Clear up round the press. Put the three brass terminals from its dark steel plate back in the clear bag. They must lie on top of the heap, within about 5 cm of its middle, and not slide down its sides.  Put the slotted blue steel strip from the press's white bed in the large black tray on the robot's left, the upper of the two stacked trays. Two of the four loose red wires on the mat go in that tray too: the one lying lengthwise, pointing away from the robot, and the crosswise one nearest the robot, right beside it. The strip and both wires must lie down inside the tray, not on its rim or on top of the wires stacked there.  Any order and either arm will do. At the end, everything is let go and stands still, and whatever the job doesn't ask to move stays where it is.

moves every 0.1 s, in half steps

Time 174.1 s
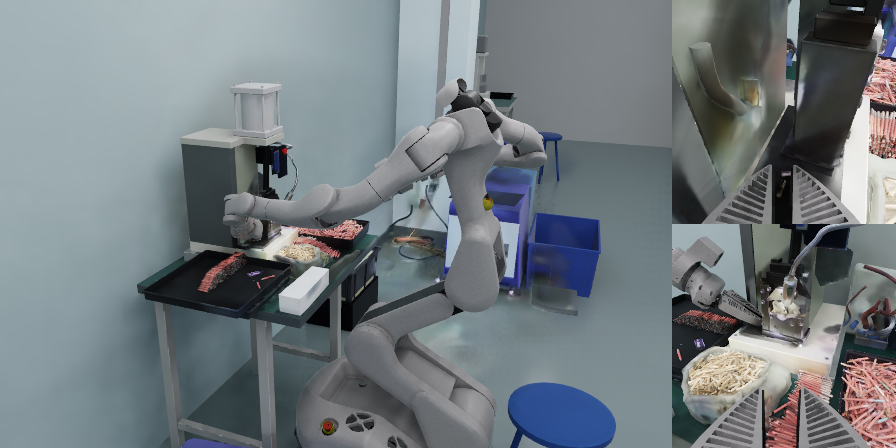C520 R514669755411546499499499600030e673624747 L433692740502558581600500498013e496617621

L502504499500502500494
L504504499500502500495
L506504500499502498495
L506504498
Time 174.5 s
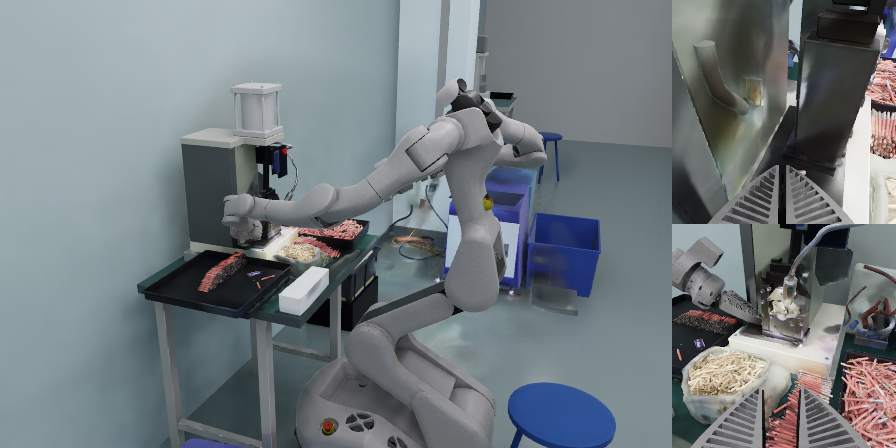C520 R514669755411546499499499600030e673624747 L432692740502558582600500498002e496617621

L506504498
L506504500
L506504500
L506504498
L507488491
L511474483
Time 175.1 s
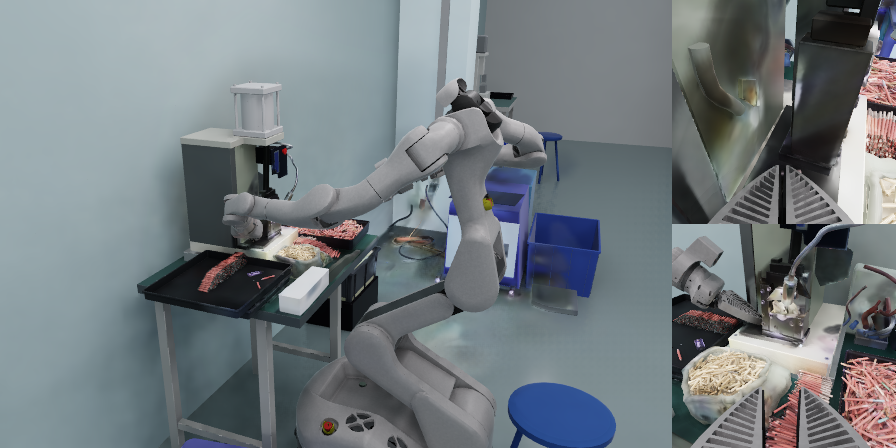C520 R514669755411546499499499600030e673624747 L433691740503558581600499497002e497618618

L531472475498496501500
L557480469496492501500
L580500462496490500500
L589510463495490498500
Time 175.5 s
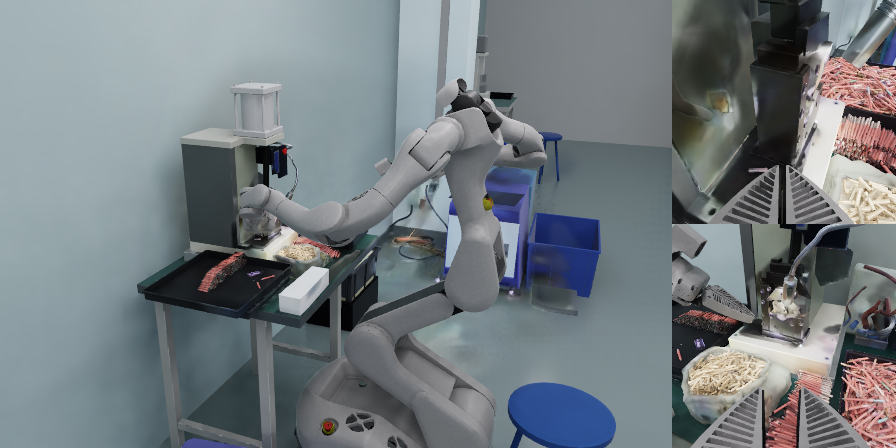C520 R514669755411546499499499600030e673624747 L445686735497559580600500503002e503625604

L594514465493490498500
L595510467493490498500
L593508468495492498500
L587508470495492498500
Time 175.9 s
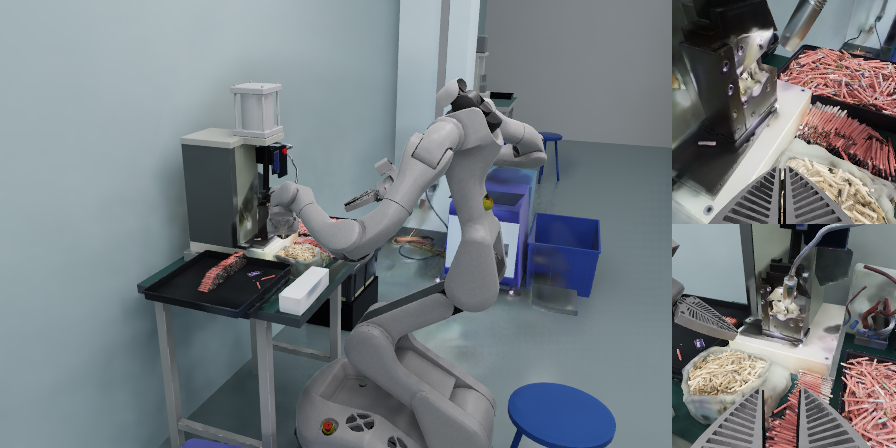C520 R514669755411546499499499600030e673624747 L462686729492562578599500511002e513633593

L572516476496492500500
L563522480496494500500
L540528487
L519530495e522518496
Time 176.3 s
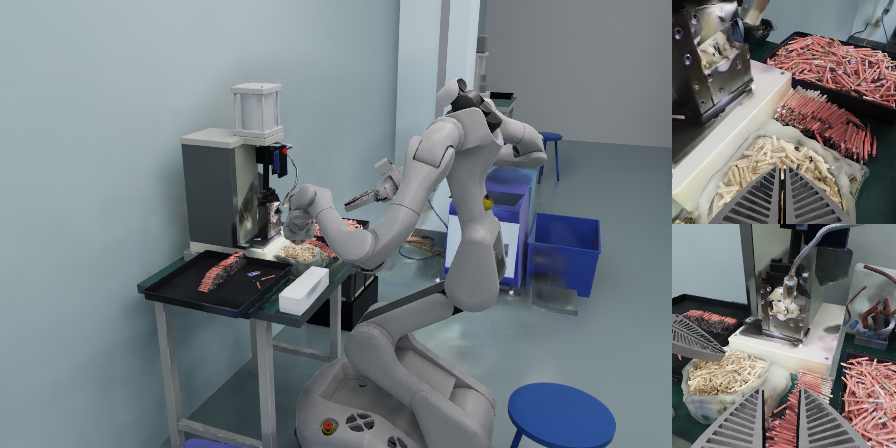C520 R514669755411546499499499600030e673624747 L472691725489564576599500514002e520637589

L504522499e515514500
L503512503
hold
hold
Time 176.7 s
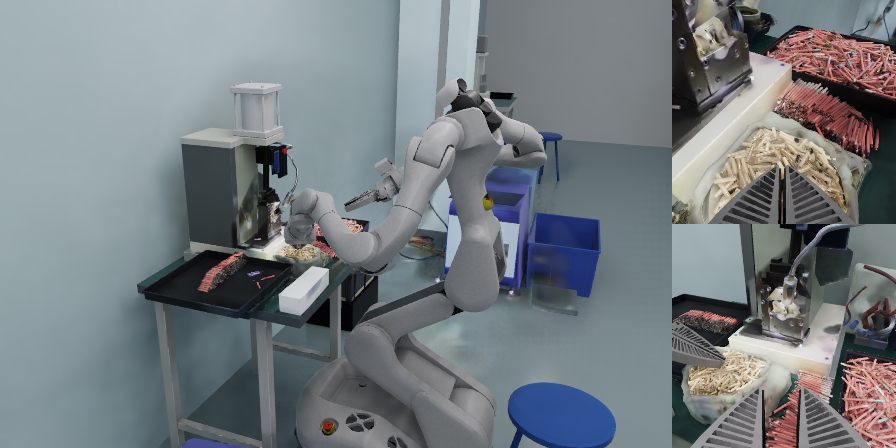C520 R514669755411546499499499600030e673624747 L473694725489564576599500515002e522639589

hold
hold
hold
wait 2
L500498500500500500515
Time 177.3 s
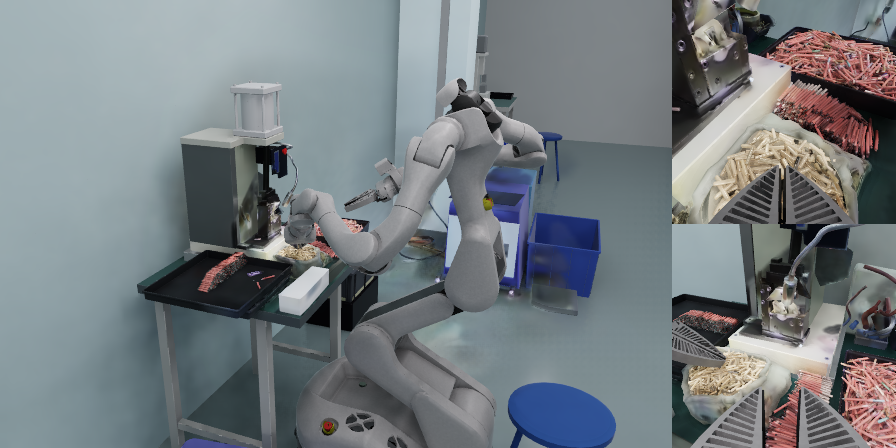C520 R514669755411546499499499600030e673624747 L473694726489564576599500514004e522639589

L500498500500500500515
L496478495500500500510
L494458491
L459456499509502501500
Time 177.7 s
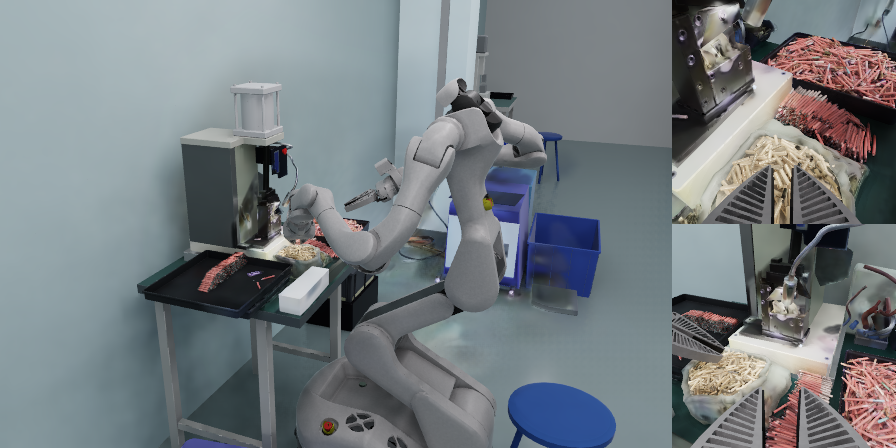C520 R514669755411546499499499600030e673624747 L471689725490563577599499514015e521638589

L426464508516504502500
L394476516520506503500
L384482522522508502500
L383484524523506504500
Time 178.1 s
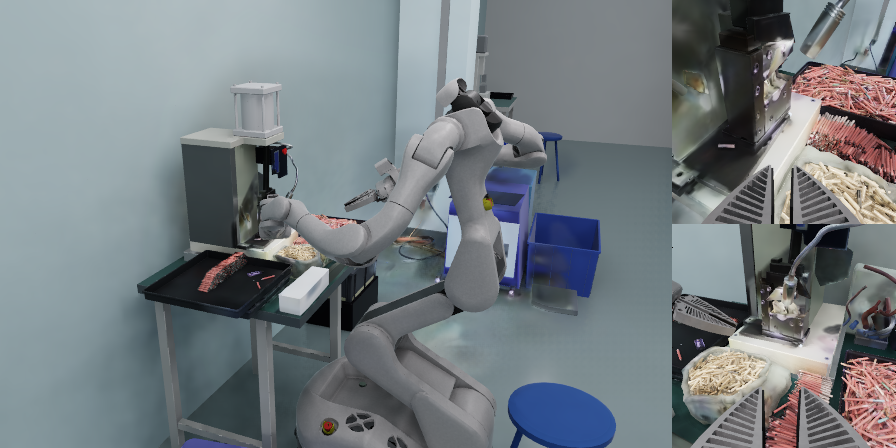C520 R514669755411546499499499600030e673624747 L452685728493552585600498509015e514634593

L385480526521506505500
L407490532519506503500
L421492540517504504500
L454504542510502503500
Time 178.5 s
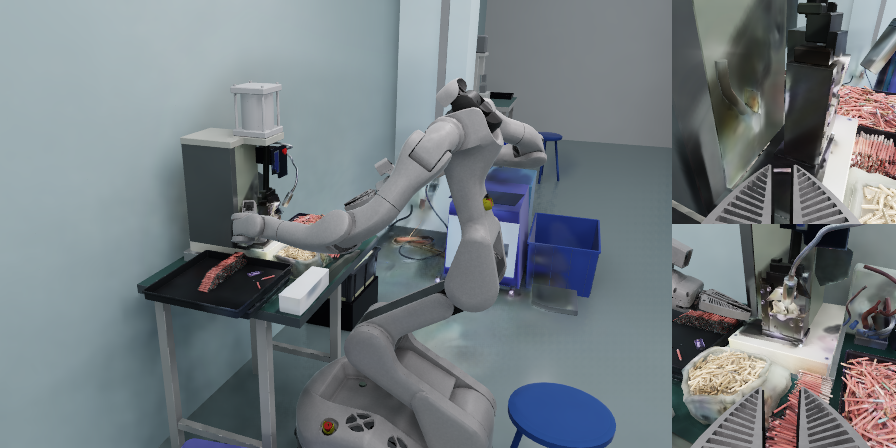C520 R514669755411546499499499600030e673624747 L435686734496541591600499505015e506630606

L476508542
L493508531
L495502521
L495500510
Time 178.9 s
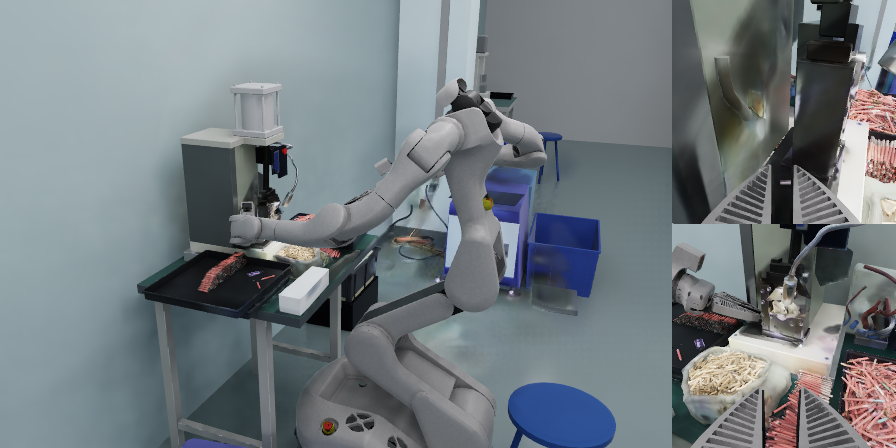C520 R514669755411546499499499600030e673624747 L433688739496540591600499505015e503629612

L497496503
L496496501
hold
L495502498
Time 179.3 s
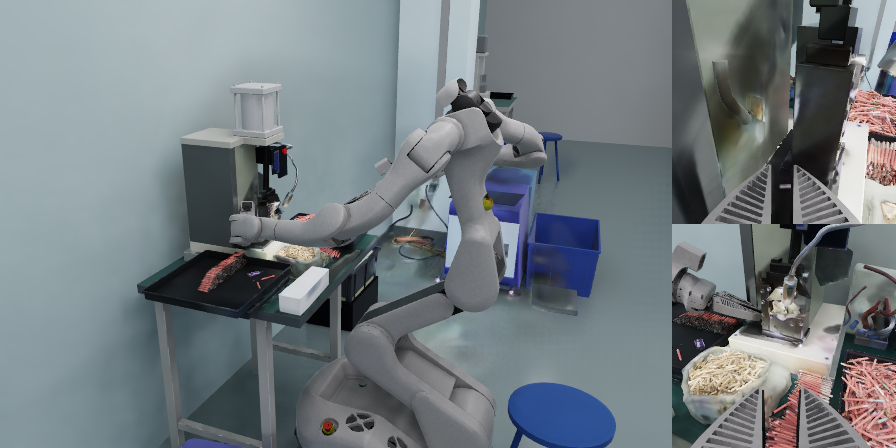C520 R514669755411546499499499600030e673624747 L433688739496540591600500504015e503629613

L496500500
hold
hold
hold
hold
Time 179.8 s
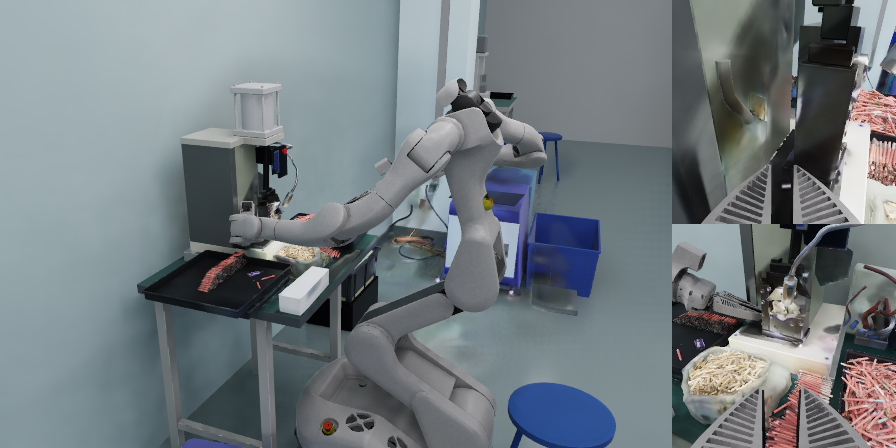C520 R514669755411546499499499600030e673624747 L433688739496540591600500505015e503628613

L500502504500500500490
L499504509500500500490
L500504511
L501502513500500500505
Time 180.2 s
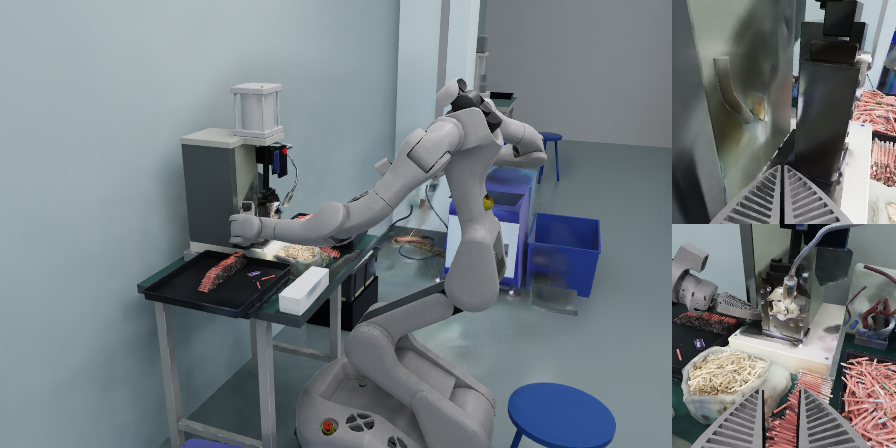C520 R514669755411546499499499600030e673624747 L433688741496541591600500505000e503628614

L501502513500500500505
L501502513500500500505
L500504511500500500505
L499504513500500500505
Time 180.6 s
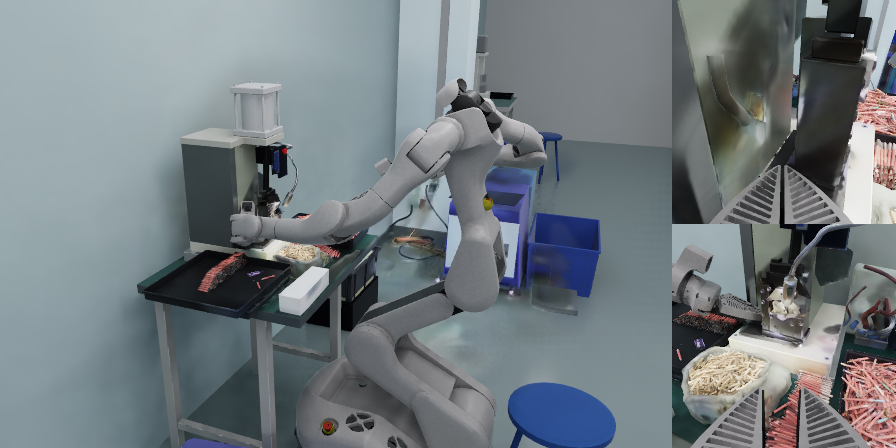C520 R514669755411546499499499600030e673624747 L433689743496541591600499505000e502628616

L499504513502500499505
L500504511503500501505
L503506507501500502505
L501506504500500500505
